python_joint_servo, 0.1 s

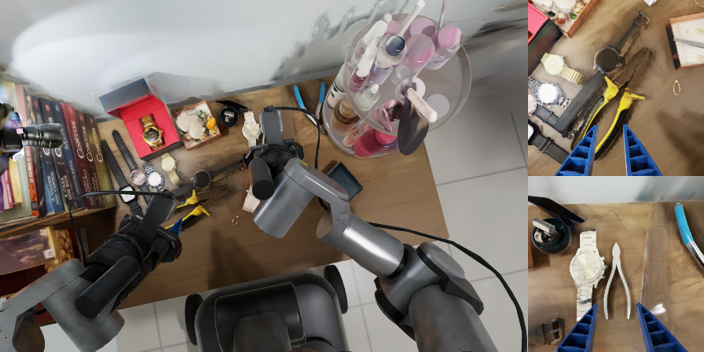R joints -25 -21 36 -103 -2 81 -43, 420 -103 54, 51 0 -86, 0 -100 0, 38. L joints -23 65 -47 -137 35 62 58, 294 138 113, 38 -32 -87, -64 -77 0, 25. Camera 261 -54 862, 11 -2 -99, -20 -98 0
right.servo_j([-0.442, -0.369, 0.634, -1.789, -0.042, 1.416, -0.750])
right.gripper.move(0.038)
left.servo_j([-0.393, 1.135, -0.827, -2.395, 0.608, 1.074, 1.013])
left.gripper.move(0.025)

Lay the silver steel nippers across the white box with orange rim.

right.servo_j([-0.446, -0.353, 0.622, -1.774, -0.039, 1.425, -0.747])
right.gripper.move(0.039)
left.gripper.move(0.024)
